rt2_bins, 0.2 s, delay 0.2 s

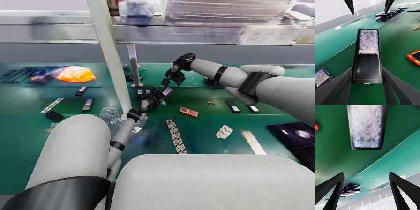R 670 -64 171, 36 -13 -92, 69 70 17, 79. L 585 41 97, 73 -64 -25, -68 -71 -19, 52. Base. Camera 65 59 566, 69 0 -72, 0 -100 1

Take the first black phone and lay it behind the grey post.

0 128 129 128 128 128 128 26 128 128 128 128 128 128 159 128 128 128
